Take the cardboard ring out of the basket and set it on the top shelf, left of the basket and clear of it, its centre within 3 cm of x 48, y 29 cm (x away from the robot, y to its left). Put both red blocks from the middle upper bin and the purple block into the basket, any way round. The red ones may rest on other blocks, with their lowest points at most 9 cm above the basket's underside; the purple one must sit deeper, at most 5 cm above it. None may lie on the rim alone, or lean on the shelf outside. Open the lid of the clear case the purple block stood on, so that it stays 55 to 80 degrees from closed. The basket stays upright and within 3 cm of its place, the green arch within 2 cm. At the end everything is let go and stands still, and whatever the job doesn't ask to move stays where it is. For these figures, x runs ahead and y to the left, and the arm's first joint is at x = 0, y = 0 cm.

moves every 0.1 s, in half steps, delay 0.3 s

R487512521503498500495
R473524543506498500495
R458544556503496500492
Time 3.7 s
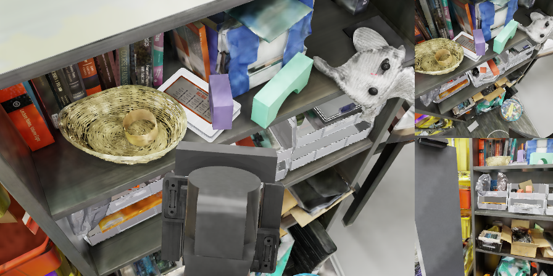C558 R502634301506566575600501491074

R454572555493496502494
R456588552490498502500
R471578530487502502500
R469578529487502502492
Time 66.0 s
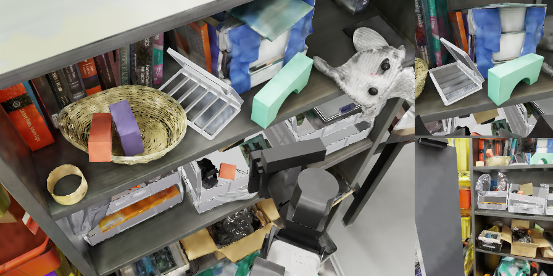C558 R524683354476520595597501525055

R496590480494496498505
R496604486493496499500
R496586486494496500500
R496574499497496500505
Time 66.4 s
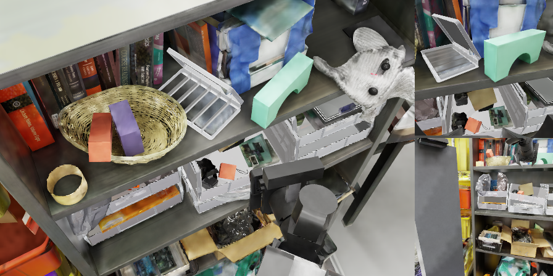C558 R525694351477523594597501524057

R494564513501494499505
R490576518500494500500
R486566506497494500500
R472564513496492502506
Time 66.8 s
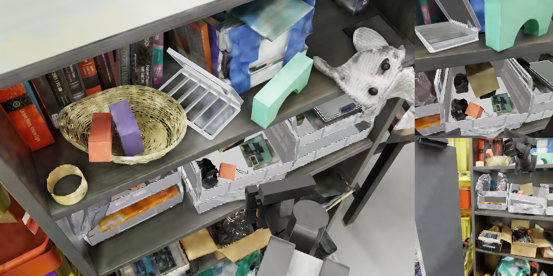C558 R525710351476526594597503524064

R463552526497488503506
R457548534497486503500
R452550524496486504500
R460542512496488504500
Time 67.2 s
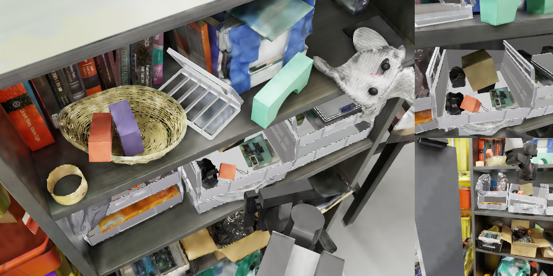C558 R525720355476527593597503524070

R462536507493488505500
R465528506495488506500
R464522511496488504500
R462522507496488504500
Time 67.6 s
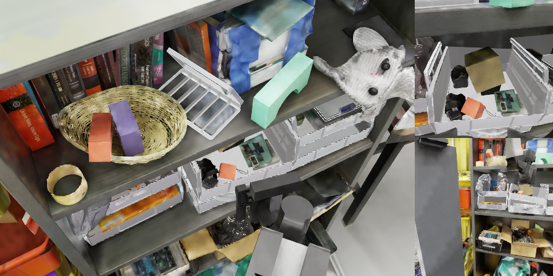C558 R522726359472528592596504528070

R460524502495488506500
R462526501495488506500
R463526499495488506500
R463524499496488507500
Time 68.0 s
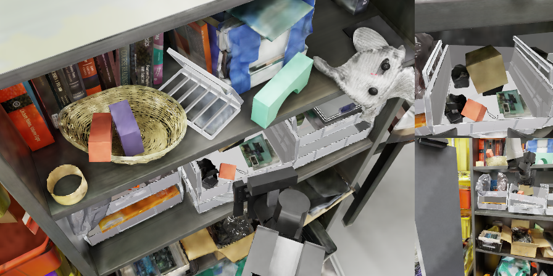C558 R520727362471528591596505529070

R466520496496488507500
R468518493495490506500
R471516490496490504500
R471514490498490506500
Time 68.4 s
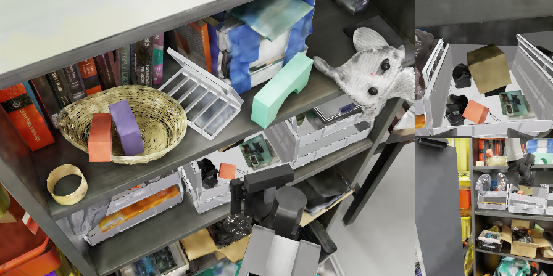C558 R519728363469528591595506531070

R473514492499490504500
R474514490499490504500
R477512490497492503500
R484506494
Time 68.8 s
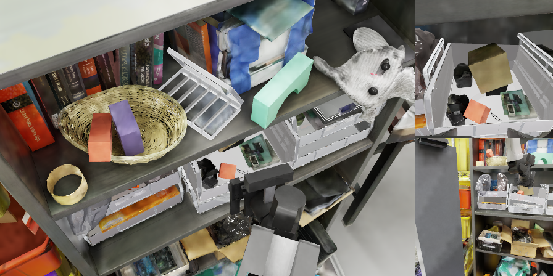C558 R518729363468529590595507532070

R491502498
hold
hold
hold
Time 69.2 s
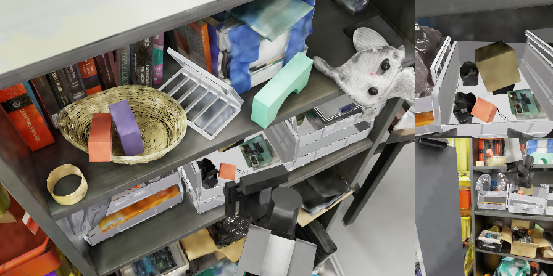C558 R515730363464529589593508535070

R503502497
R503502497
hold
hold
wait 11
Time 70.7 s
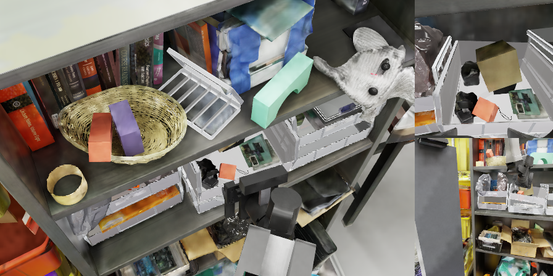C558 R515731362464529589593508535070

R495510517500498500500
R489520533500494500500
R482532559501490501500
R470534573504486501500
R462526570506488500500
R460518563506490500500
R462512557506494500500
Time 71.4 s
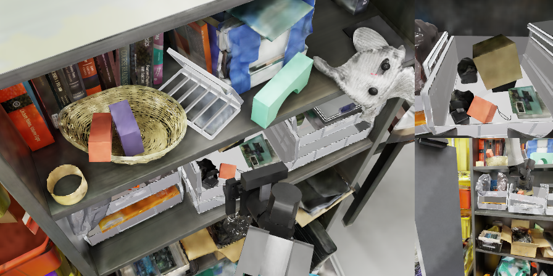C558 R515736367463531587593510536070

R471510554506496500500
R481504539506498500460
R490498523504500498460
R495496514503502500460
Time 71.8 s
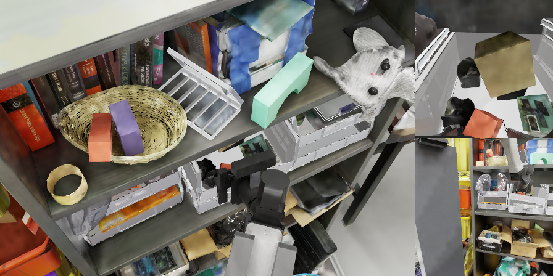C558 R509741377458531585591510541070

R496496510503502500467
R494496510503500500471
R494498510503500500471
R493496507503500500471
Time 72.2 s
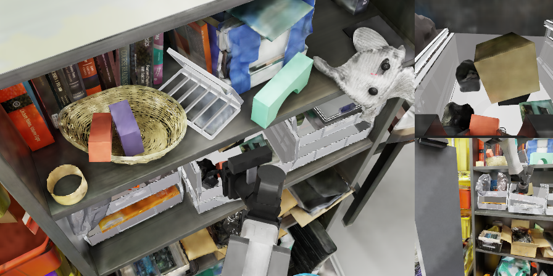C558 R509742378458530586591510541030

R493498505
R495498503
R496498502
hold
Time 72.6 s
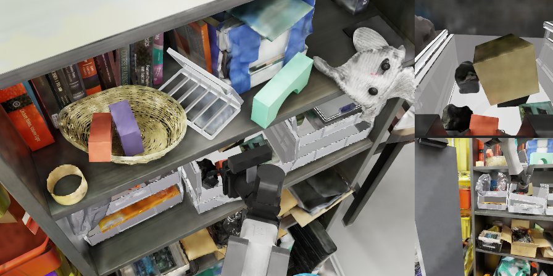C558 R508741379459529586591509541029

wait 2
R502474494506500502490
R506446487510500504490
R510420474510500509490
R518382476515500510490
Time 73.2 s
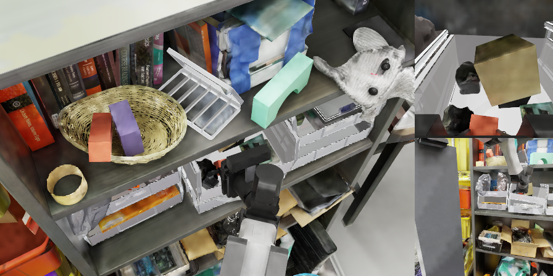C558 R508740380459527587591508541029

R523350480520502510490
R532332483526502510490
R539336465524512503490
R543350445520522496490
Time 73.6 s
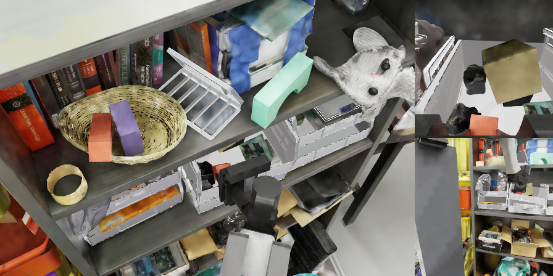C558 R507735373459522589591509540029

R554364427507524493490
R568368424501524490490
R575356428499518489490
R564382458503512487490
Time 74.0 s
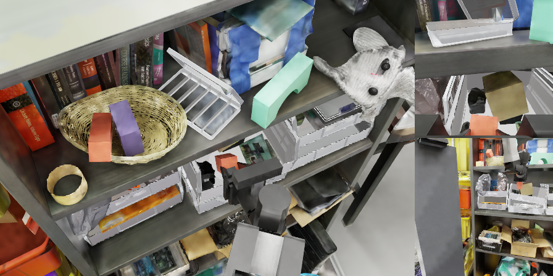C558 R509715364464513592593507536029

R554380460502508486490
R523378450497504489490
R498360442497500489490
R480332456506498487490
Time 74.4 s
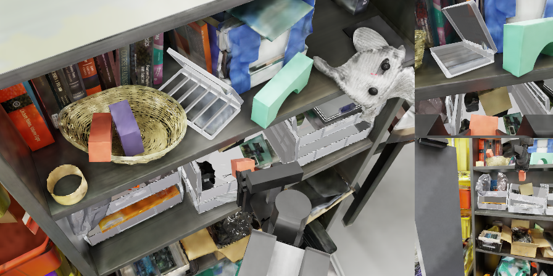C558 R517699356471517594596506528029

R465326464512498487490
R451338465509498490490
R438356461505498491490
R435364461504498493490
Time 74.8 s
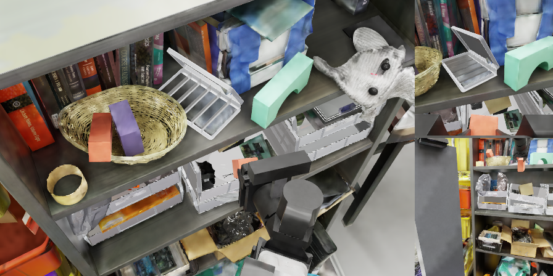C558 R515679348471522593596506528028

R440364463507498493490
R434376481508494494490
R426388502510488495490
R428412527514482496490
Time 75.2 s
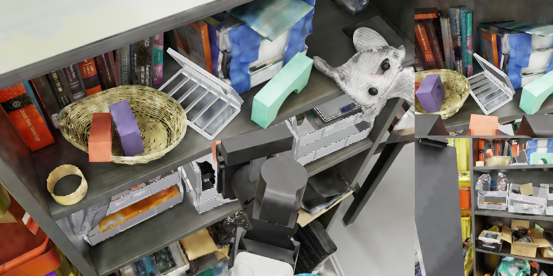C558 R502658343468524592595505532028

R433428537517480499490
R437448543514478502490
R458478527506484502490
R454496528503480503490
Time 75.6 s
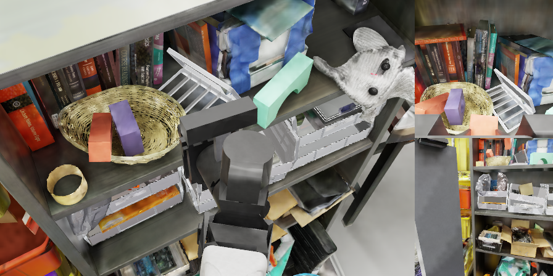C558 R490647346461522589592503539028

R452494533506478502490
R449488540509476502490
R451488531509476502490
R464486519509482502490
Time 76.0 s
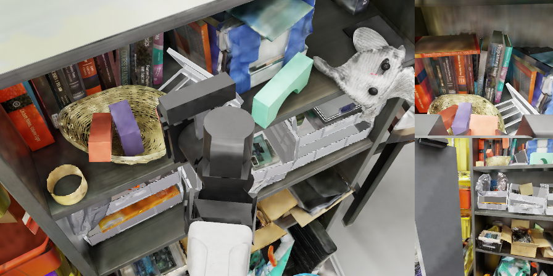C558 R482645354452518586587503549028

R473484516507486501490
R477484514506488502490
R478484513506488502490
R479488508504488501490
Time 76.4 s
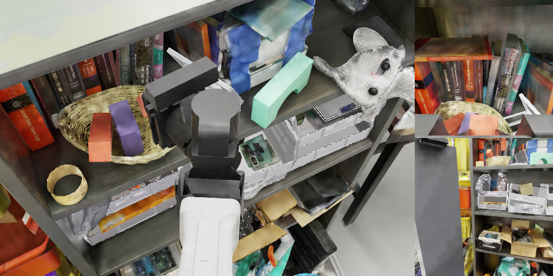C558 R475646359444516581583503556028

R482488508504490501490
R482486508504490501490
R483488507504490501490
R486488506504490501490
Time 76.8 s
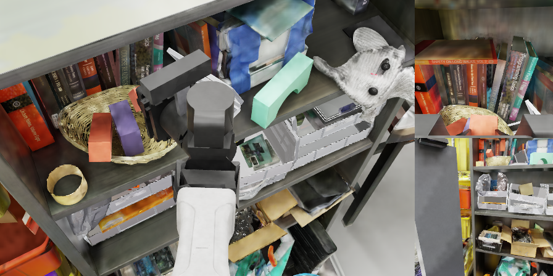C558 R472646361440514579580503560028

R490488502503492500490
R493488499503494500490
R496486496
R497488497
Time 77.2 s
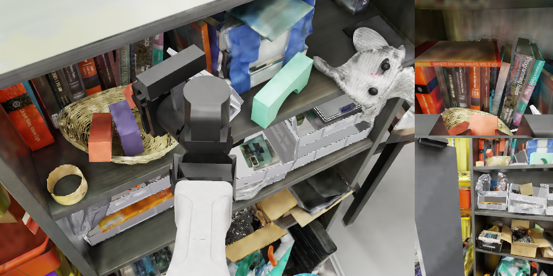C558 R470646363438513577578503562027

R497488497
R498488496
R500490497
R500494497
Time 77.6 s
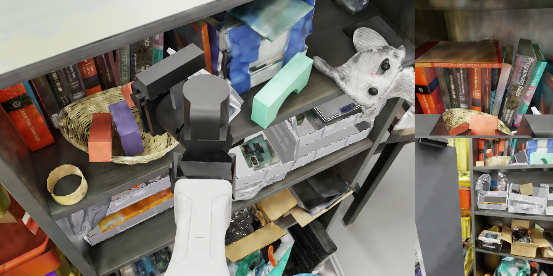C558 R470646363437513577578502563027

R501492499
R503492500
R503492500
R503492500
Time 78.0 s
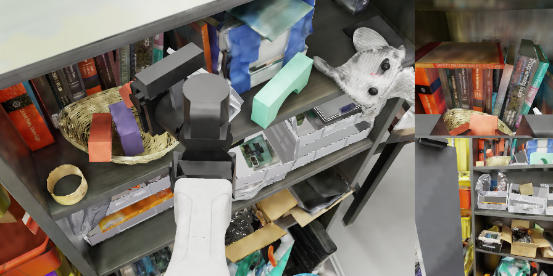C558 R469645363436513576577503564027

R503494500
R503494500
R503494500
R503494500
R503494500
R503494500
R503494500
R503494500
R503494500
R503494500
R500494500
R500494500
R500494500
R510502501496514496490
R518512500488526492490
R527520503485538487490
R526528501484542485490
R516558506476534482490
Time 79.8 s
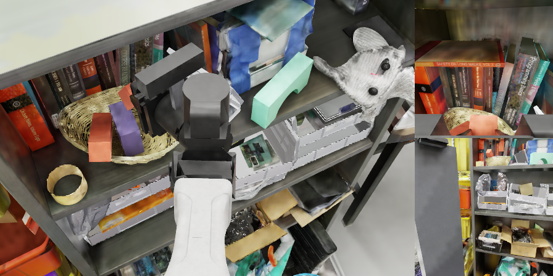C558 R470646362438515577578504563026

R508588509469524481490
R506580514475516483490
R503588521479510484490
R500614516476506484490
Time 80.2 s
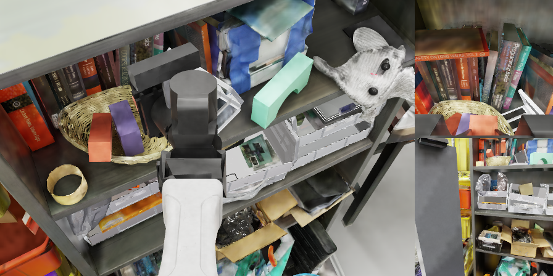C558 R473651362454532583588504547026

R496610510478502489490
R497608497483502493490
R499596492488500495490
R498578490490500496523
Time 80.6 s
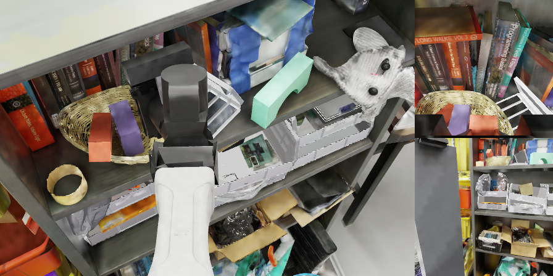C558 R474659364460541582590501543026

R496586483484500497523
R496584483484502497521
R496582483484502500500
R496582483484502500500
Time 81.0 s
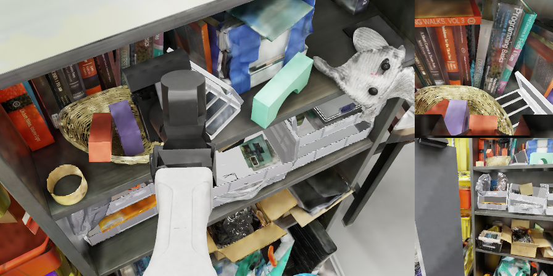C558 R475660365460540583590499544047

R495578485484500500500
R495570488486500498500
R495546490490500499500
R496518496
